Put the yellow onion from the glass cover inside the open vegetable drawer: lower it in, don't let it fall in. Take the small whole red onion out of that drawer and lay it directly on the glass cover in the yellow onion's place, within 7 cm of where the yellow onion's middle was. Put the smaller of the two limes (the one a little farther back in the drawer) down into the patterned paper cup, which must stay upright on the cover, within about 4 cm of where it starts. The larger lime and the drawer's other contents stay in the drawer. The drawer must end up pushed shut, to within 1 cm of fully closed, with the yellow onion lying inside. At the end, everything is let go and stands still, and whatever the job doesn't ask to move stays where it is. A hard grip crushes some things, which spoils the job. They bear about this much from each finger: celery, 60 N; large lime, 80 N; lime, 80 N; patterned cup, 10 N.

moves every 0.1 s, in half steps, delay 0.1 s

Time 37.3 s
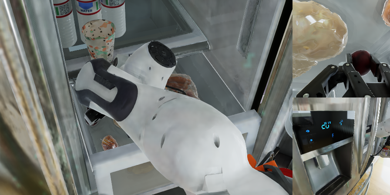C548 R465696407452585523437485424035e524601285

R503500499
R504500497
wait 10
R512478493
R523456489498502499490
R546426477497514501490
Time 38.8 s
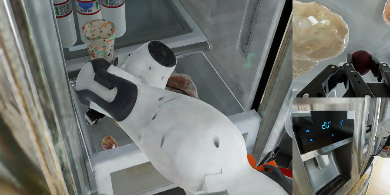C548 R466695408452585523436485424034e524599283

R563400465496526500490
R586374448494540499490
R603358436494550499490
R616352431496556498490
R621352431500558500490
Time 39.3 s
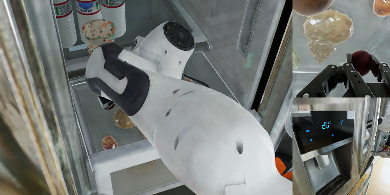C548 R482675406460586533420485442034e527589273

R607366455502556501490
R591380481504554502490
R568396534505552503490
R549406583505550503490
R530420629505546503490
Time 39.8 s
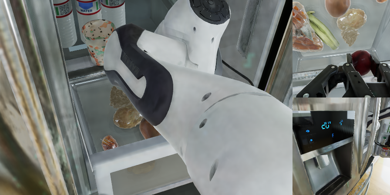C548 R500652405473585545406486470034e530579260

R517426665503540504490
R505444677500534504490
R500458679498528504490
R494488654499520502490
R487506631500514500490
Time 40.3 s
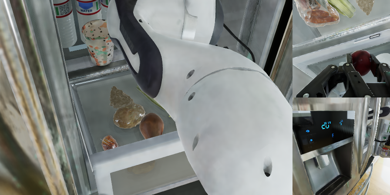C548 R506640430484584552401484496034e527591275

R481526597500506500490
R483544569
R487548547
R492542532
R493522519
